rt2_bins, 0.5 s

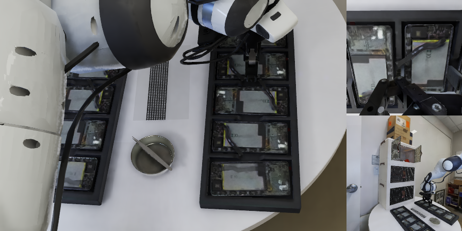R 666 -230 23, 0 -1 -100, 100 -2 0, 71. Camera 0 -207 864, 53 14 -83, 8 -99 -12

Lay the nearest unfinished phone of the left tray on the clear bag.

0 128 128 128 128 128 129 21
